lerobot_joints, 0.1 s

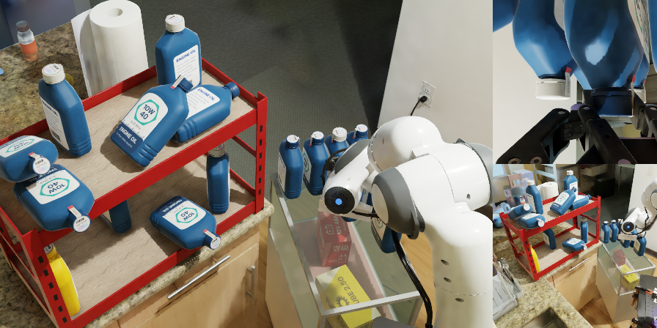R joints -39 24 -18 -119 -124 153 150, 337 -605 91, 5 -87 -49, 100 6 0, 38. Camera 198 617 1315, 24 -65 -72, -94 -35 0
{"j1.pos": -39.1, "j2.pos": 24.4, "j3.pos": -17.9, "j4.pos": -119.3, "j5.pos": -123.9, "j6.pos": 152.7, "j7.pos": 149.6, "grip.pos": 43}

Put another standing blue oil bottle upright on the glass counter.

{"j1.pos": -40.1, "j2.pos": 26.1, "j3.pos": -18.0, "j4.pos": -117.1, "j5.pos": -124.1, "j6.pos": 155.1, "j7.pos": 149.5, "grip.pos": 1}
